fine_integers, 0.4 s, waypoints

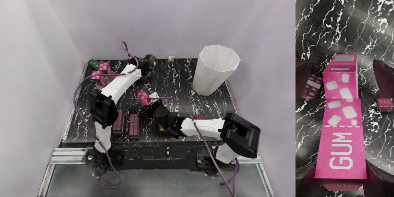R 277 65 141, 81 52 -26, 55 -83 7, 54. L 395 133 177, 45 30 -84, 48 -87 -6, 92. Camera -103 45 850, 51 4 -86, 3 -100 -2
27671,6455,14081,-21679,-7249,-16916,5376,39484,13297,17668,-27579,-6904,-7829,9207

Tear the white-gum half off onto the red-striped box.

28708,7137,17952,-20907,-5799,-17873,1300,38577,13130,17986,-27323,-7315,-8513,9260
